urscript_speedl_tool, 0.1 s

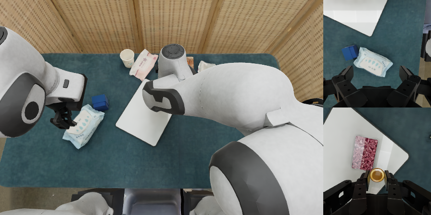R 35 772 351, -1 100 0, 98 1 17, 27. L -268 548 199, 0 100 1, -5 1 -100, 85. Camera 859, 1 93 36, 100 -1 0

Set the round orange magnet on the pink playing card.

speedl(in_tool([0.012, -0.052, 0.086, 0.00, 0.00, 0.00]), a=5) # right
rq_move(216) # right
speedl(in_tool([0.000, 0.000, 0.000, 0.00, 0.00, 0.00]), a=5) # left
rq_move(0) # left
